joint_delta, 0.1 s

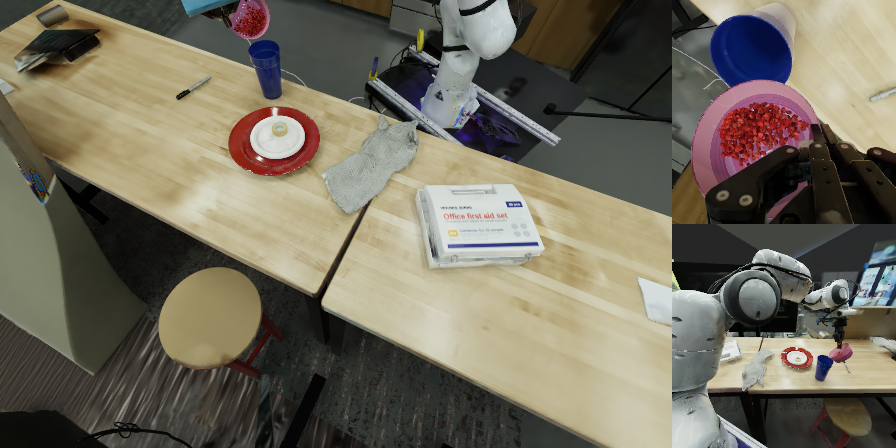R joints -20 24 -16 -78 -13 97 81, 509 -423 223, -27 -24 -93, 89 -42 -15, 4. Camera 875 428 724, -32 -36 -88, -75 66 1

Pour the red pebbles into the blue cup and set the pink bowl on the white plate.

R503496496499492508509496
